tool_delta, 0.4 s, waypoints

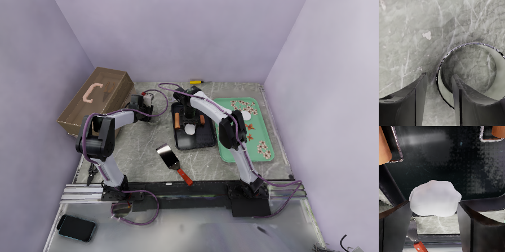R 20 786 446, 2 100 4, 100 -2 3, 59. L -238 831 547, 15 76 63, 98 -1 -22, 30. Camera 862, 2 86 50, 100 -2 0

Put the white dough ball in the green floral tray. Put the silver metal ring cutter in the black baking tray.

R500500500500500500477 L516499502501504501470
